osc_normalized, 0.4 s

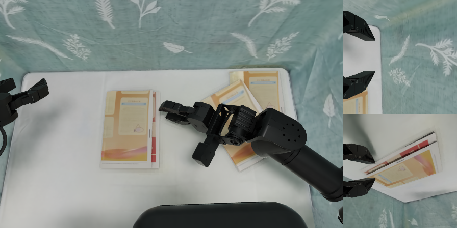R 366 35 62, 35 71 -61, 37 50 78, 38. L 418 394 209, 72 -4 -70, -6 -100 0, 78. Camera 156 29 761, 28 -1 -96, -5 -100 0

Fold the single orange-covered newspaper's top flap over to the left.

[-0.023, 0.070, -0.020, -0.069, -0.023, 0.080, 0.41, 0.039, 0.010, 0.008, 0.006, 0.016, 0.016, -0.45]
